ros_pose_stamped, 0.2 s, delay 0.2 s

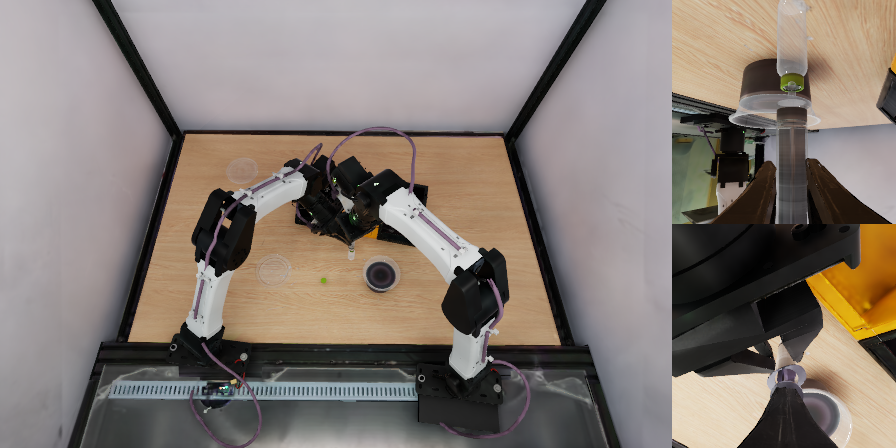R 303 -20 173, 17 16 -97, 64 -77 -1, 0. L 309 -10 108, -34 -69 -64, 89 -45 0, 15. Camera -133 -22 968, 49 5 -87, 11 -99 0
right_pose: {position: {x: 0.3028, y: -0.0196, z: 0.1729}, orientation: {x: -0.933, y: -0.339, z: -0.110, w: 0.047}}
right_gripper: {position: 0.0000}
left_pose: {position: {x: 0.3090, y: -0.0096, z: 0.1084}, orientation: {x: 0.771, y: 0.475, z: -0.360, w: 0.222}}
left_gripper: {position: 0.0151}

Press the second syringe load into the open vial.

right_pose: {position: {x: 0.3007, y: -0.0199, z: 0.1675}, orientation: {x: -0.933, y: -0.339, z: -0.115, w: 0.046}}
left_pose: {position: {x: 0.3082, y: -0.0106, z: 0.1135}, orientation: {x: 0.769, y: 0.473, z: -0.364, w: 0.228}}
left_gripper: {position: 0.0000}
